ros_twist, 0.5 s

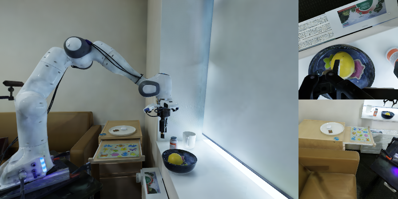R 486 -427 195, 2 0 -100, 92 40 2, 88. Camera -204 -851 506, 79 60 -13, 61 -79 0

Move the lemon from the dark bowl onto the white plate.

twist: {linear: {x: -0.019, y: -0.102, z: -0.076}, angular: {x: -0.01, y: -0.02, z: 0.11}}
gripper: {position: 0.088}
